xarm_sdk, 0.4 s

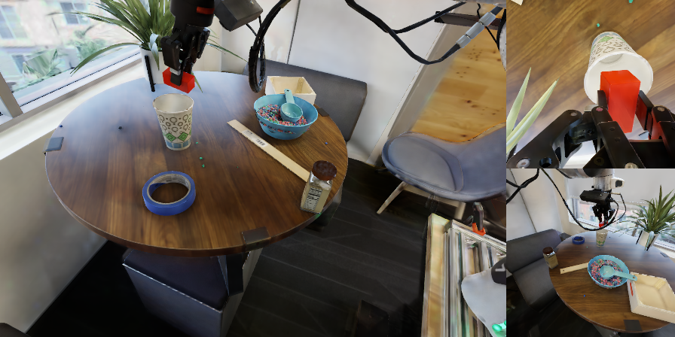R 793 137 175, 24 8 -97, -21 98 2, 32. Camera 414 514 400, 33 -67 -67, -85 -52 10
arm.set_servo_cartesian([793.1, 137.1, 174.6, 178.6, 14.7, -168.2])
arm.set_gripper_position(309)

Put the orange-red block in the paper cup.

arm.set_servo_cartesian([802.2, 148.8, 160.6, 179.8, 14.9, -169.4])
arm.set_gripper_position(1)
